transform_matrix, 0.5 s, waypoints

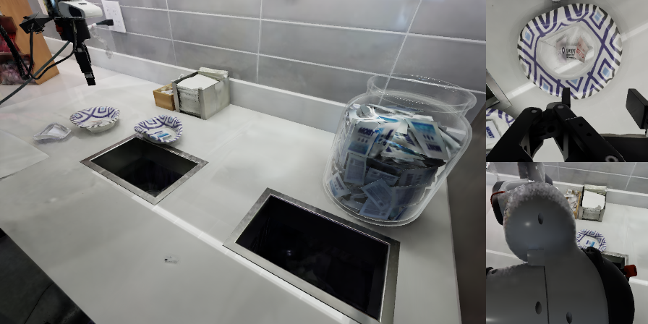R 576 243 142, -1 1 -100, 43 90 0, 60. Camera 233 -568 395, 66 45 -60, 57 -82 2
matrix: -0.902 0.431 -0.009 0.576 0.431 0.902 0.006 0.243 0.011 0.001 -1.000 0.142; gripper: 0.060

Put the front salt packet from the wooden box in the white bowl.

matrix: -0.903 0.431 -0.008 0.574 0.431 0.903 0.002 0.241 0.008 -0.001 -1.000 0.143
